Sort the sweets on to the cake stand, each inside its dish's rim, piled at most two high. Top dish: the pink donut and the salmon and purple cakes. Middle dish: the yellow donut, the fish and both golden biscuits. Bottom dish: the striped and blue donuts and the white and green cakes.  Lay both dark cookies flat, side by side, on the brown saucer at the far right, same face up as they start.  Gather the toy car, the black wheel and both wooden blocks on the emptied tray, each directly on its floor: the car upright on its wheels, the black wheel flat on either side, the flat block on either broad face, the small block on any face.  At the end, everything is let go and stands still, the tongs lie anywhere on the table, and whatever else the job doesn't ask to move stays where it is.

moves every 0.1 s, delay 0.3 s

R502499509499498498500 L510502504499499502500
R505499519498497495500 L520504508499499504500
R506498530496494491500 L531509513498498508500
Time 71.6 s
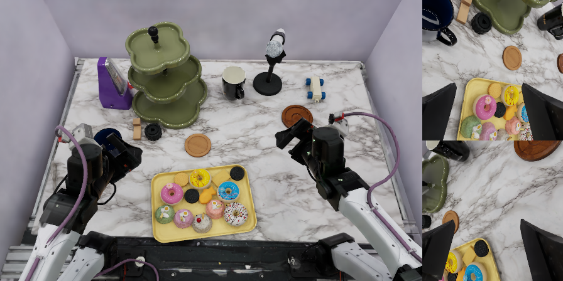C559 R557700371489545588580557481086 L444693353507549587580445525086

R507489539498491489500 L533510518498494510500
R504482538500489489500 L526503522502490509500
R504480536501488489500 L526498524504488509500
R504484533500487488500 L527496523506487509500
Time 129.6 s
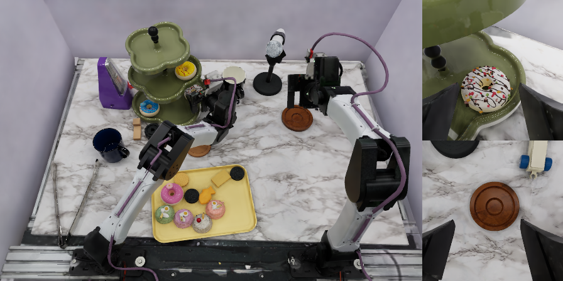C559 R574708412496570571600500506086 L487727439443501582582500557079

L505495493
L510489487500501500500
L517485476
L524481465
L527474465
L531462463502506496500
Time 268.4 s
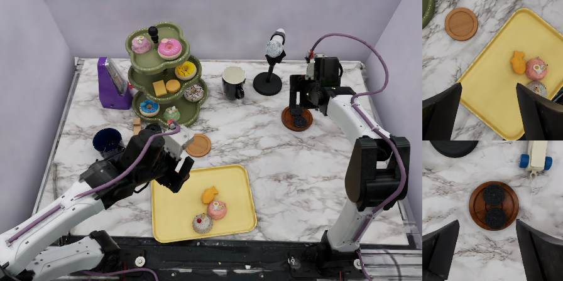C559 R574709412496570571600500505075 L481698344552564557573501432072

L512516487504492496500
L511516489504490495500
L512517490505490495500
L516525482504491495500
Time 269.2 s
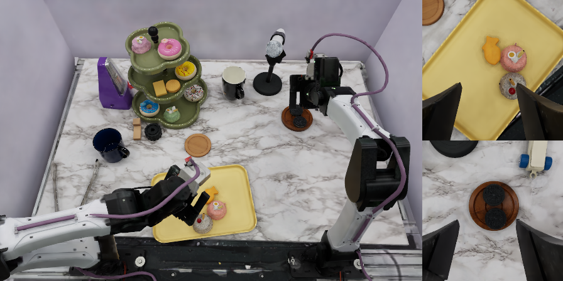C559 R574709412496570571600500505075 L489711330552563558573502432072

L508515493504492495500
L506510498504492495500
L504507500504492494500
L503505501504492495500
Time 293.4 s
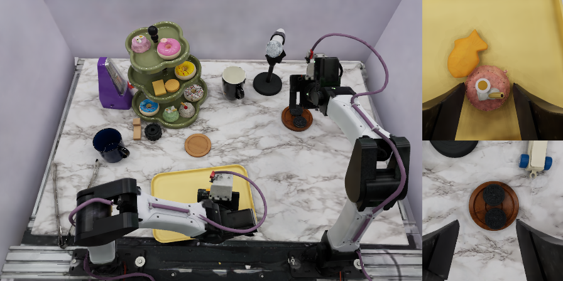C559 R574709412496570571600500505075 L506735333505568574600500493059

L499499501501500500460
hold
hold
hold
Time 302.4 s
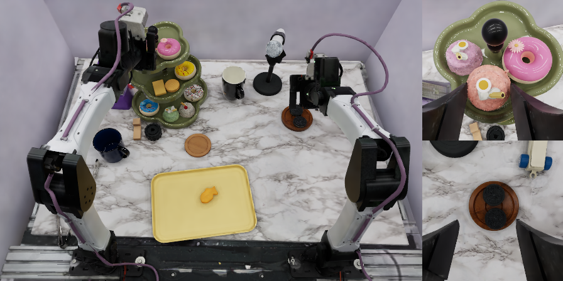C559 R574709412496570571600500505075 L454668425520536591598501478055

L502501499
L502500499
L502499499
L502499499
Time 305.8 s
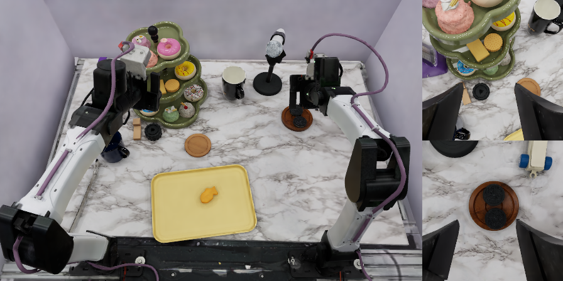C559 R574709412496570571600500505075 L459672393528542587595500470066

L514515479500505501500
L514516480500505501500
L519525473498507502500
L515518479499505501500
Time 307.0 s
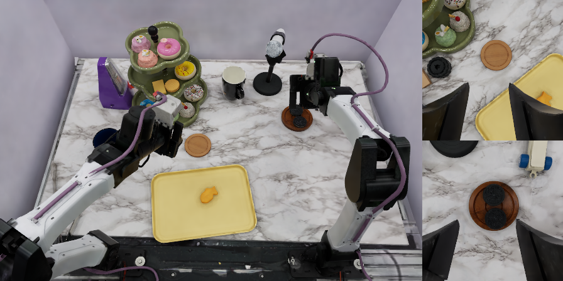C559 R574709412496570571600500505075 L475694370543552574586500450052

L515518483500503501500
L516517484501503501500
L521523479500504501500
L515518484500503501500
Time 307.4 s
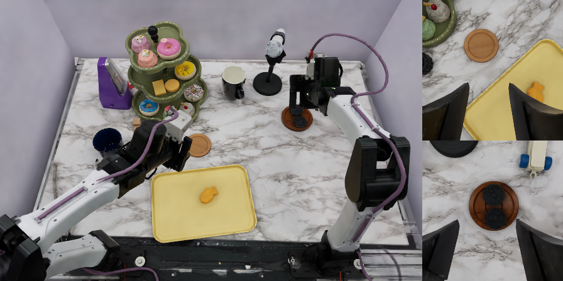C559 R574709412496570571600500505075 L481702363547555569583500444052

L515520485500502501500
L516522485500502501500
L521529480499503502500
L515523485
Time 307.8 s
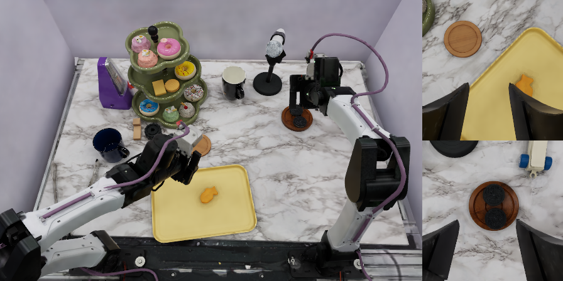C559 R574709412496570571600500505075 L487708357551556565579500439052

L513519488500500501500
L512515491501499500500
L513517489501500500500
L511518490500501501500
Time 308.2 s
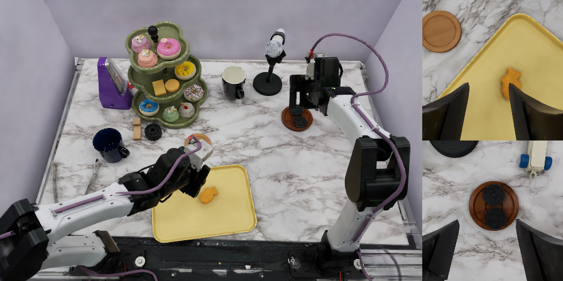C559 R574709412496570571600500505075 L492715350553559561575500434052

L506513494
L505509496
L505508496
L504509496
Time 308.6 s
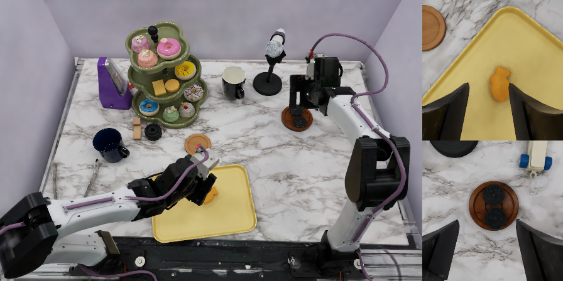C559 R574709412496570571600500505075 L496720346554559559574500433052

L502510496
L502510497
L502509497
L501509497
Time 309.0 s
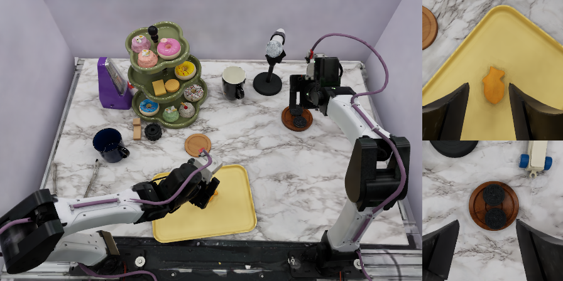C559 R574709412496570571600500505075 L499722345555559559573500432052

L499507498
L498505499
L497504500
L497504500
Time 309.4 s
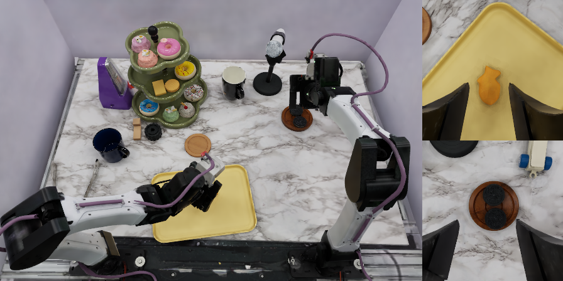C559 R574709412496570571600500505075 L500724343555558560574499432052

L497504500
L497505500
L497505500
L497503500
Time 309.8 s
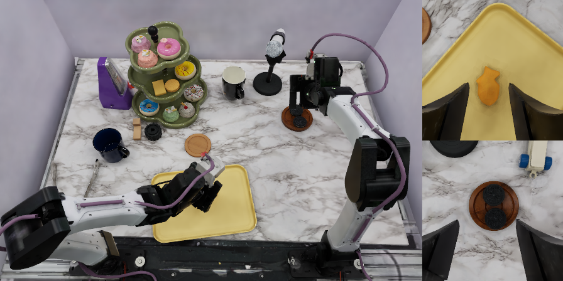C559 R574709412496570571600500505075 L500724343555558560574499433052

hold
hold
hold
hold
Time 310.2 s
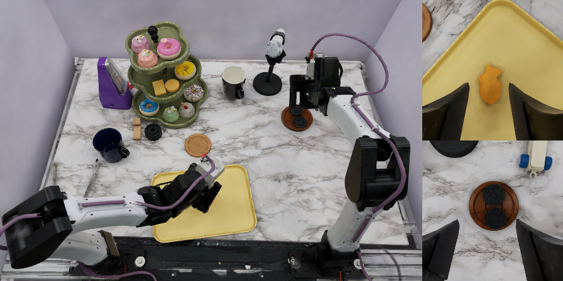C559 R574709412496570571600500505075 L499725343554559561575501433052

L501507500499499500500
L502514500499497500500
L502516500499496500500
L501517500
L502511502
L503508503501499497500
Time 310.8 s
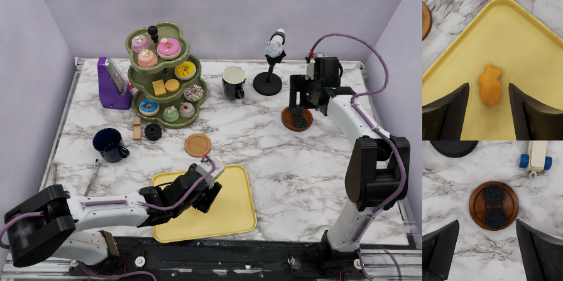C559 R574709412496570571600500505075 L500727343552559561575501434052

L503505502
L502505502
L502505502
L502506502
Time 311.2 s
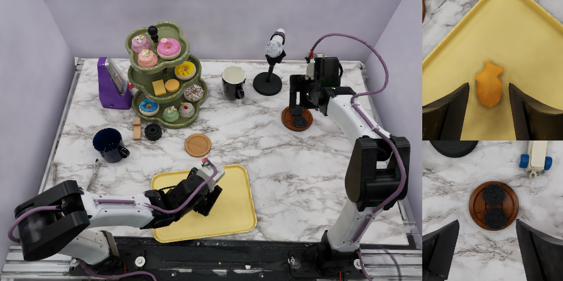C559 R574709412496570571600500505075 L499732343551560562577501436052

L501507501
L501506501
L502503502
L502502502
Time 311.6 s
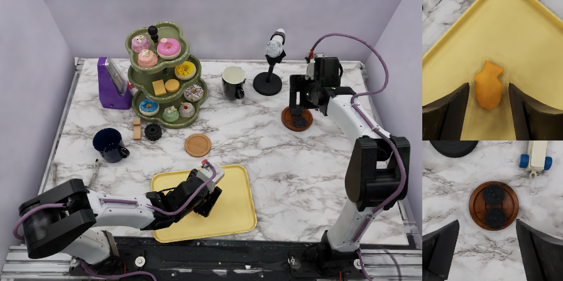C559 R574709412496570571600500505075 L499734343551560562577501436052

L501501501
hold
hold
L500501501500499500460
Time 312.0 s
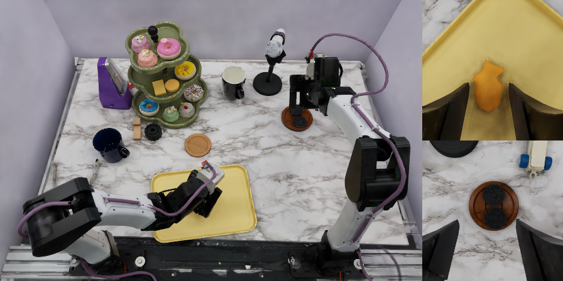C559 R574709412496570571600500505075 L500735343552559562577501436052

L500501501500499500460
L500501501500499500460
L500501500500500500465
L500501500500500501465
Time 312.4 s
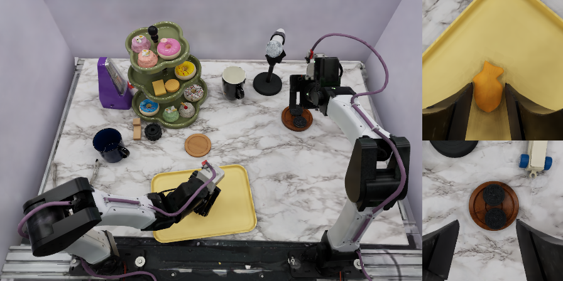C559 R574709412496570571600500505075 L500735343552559562577500436036

L499501500500500501465
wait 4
L499491500
L499482500
L497465501
L498449504
L493441513503501497490
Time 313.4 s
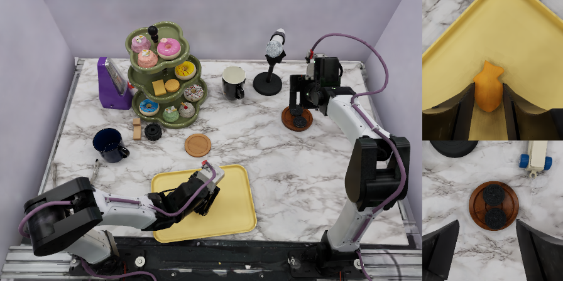C559 R574709412496570571600500505075 L499735343551559562577501436036

L484444521504501497490
L473460526504502499490
L470470527504504499490
L474471526505506498490
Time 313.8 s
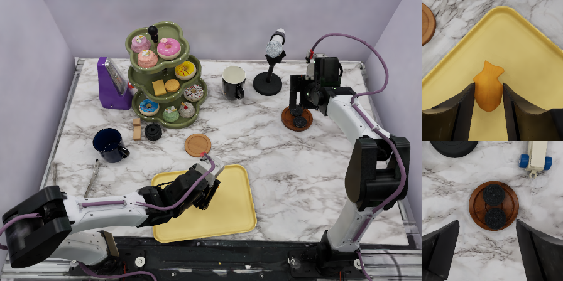C559 R574709412496570571600500505075 L499719346553555565578499437036

L486476517505508498490
L488475517506509496490
L487475521507509495490
L481471528509509494490
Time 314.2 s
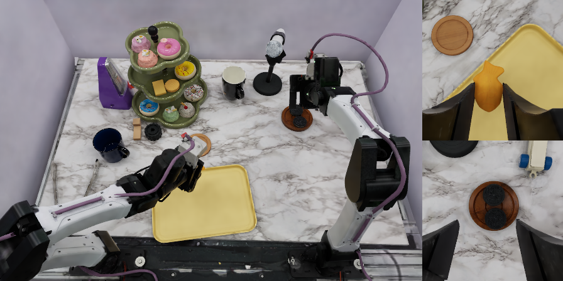C559 R574709412496570571600500505075 L489714355550553568581500441036

L486472523509507494490
L491469522511509493490
L492466524513510492490
L485464532515510490490
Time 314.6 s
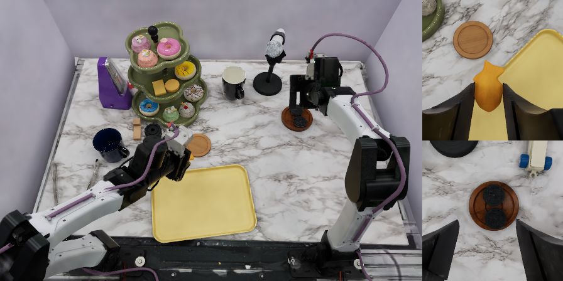C559 R574709412496570571600500505075 L480712362551551569581500441036

L488467528513508492490
L491467527514510492490
L492467527514511492490
L485462534516510491490
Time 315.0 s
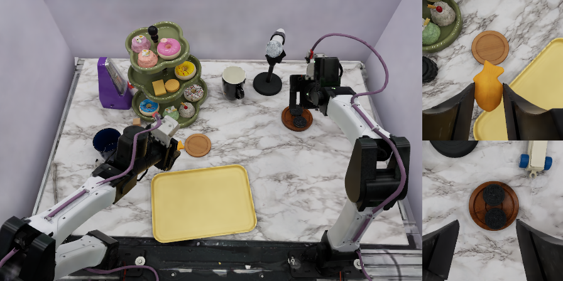C559 R574709412496570571600500505075 L473708370554545571580499440036

L488464529515509493490
L490463528516510493490
L489463529517511493490
L483462535518510492490
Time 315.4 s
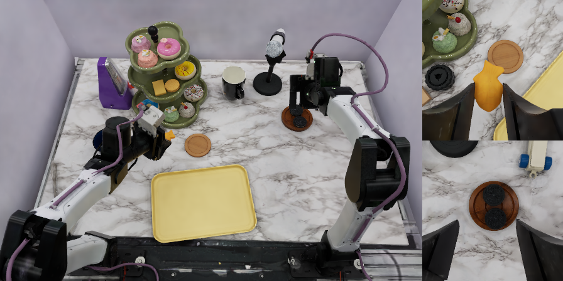C559 R574709412496570571600500505075 L465706379557538573580496440036

L486466529516508494490
L488464527516509495490
L486463528517509495490
L479462534517509494490
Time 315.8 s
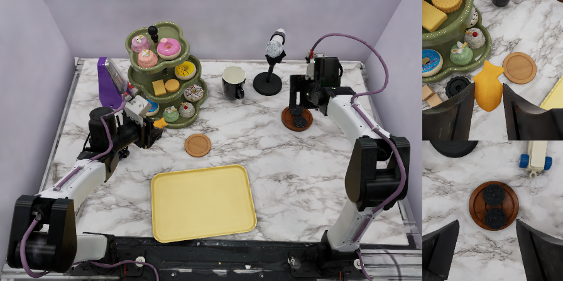C559 R574709412496570571600500505075 L459704386561531573578495438036

L482468527515507495490
L484469525514508495490
L484467525514508495490
L478466531514508494490
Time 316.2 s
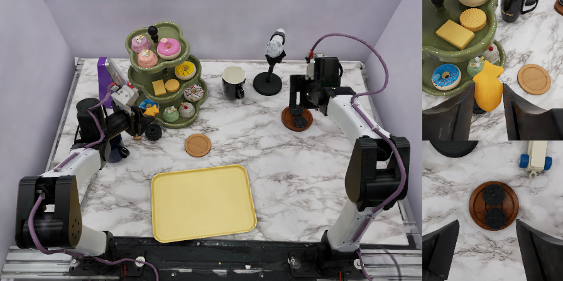C559 R574709412496570571600500505075 L451700397563521575577496436036

L480471524512506496490
L483473520510506496490
L487473516510506497490
L487473518510506498490
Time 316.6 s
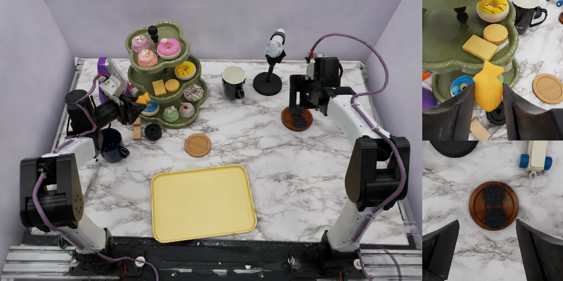C559 R574709412496570571600500505075 L446697405566513574575497434036

L485477517508505498490
L488481511507505499490
L491482509506505499490
L492483507506504500490
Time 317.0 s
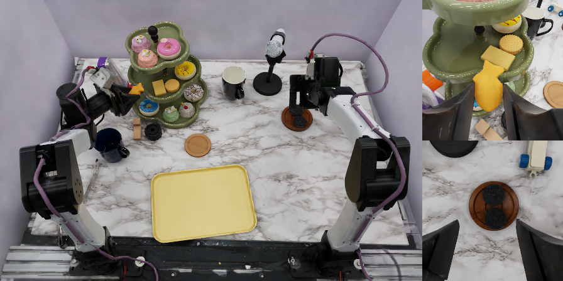C559 R574709412496570571600500505075 L442694411567507573574498432036

L492484507505504500490
L492485507505503500490
L492486507504503500490
L492487507504503500490
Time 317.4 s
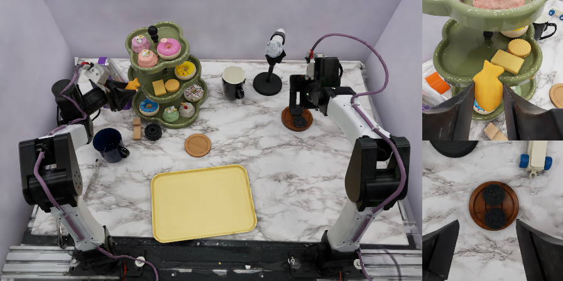C559 R574709412496570571600500505075 L439693414569504573573498431036

L492487506504503500490
L493487503504503501490
L495487501504503501490
L497487500504503501490
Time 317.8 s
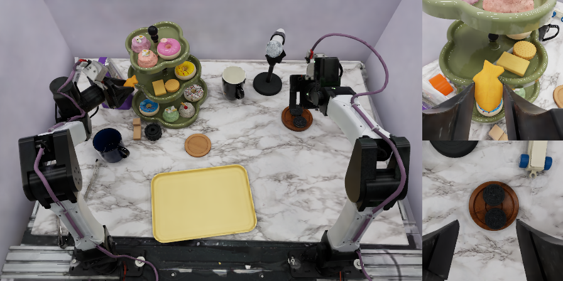C559 R574709412496570571600500505075 L437692416569503572573498431036

L497487500504503501490
L497487500504502501490
L497487500504502501490
L497489500503502501490
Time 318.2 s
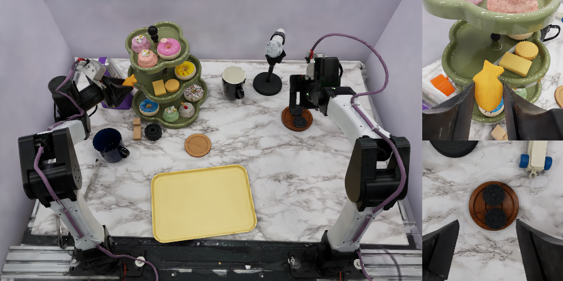C559 R574709412496570571600500505075 L437692417569503572572498431035

L499492500
L500495499
L501498499
hold
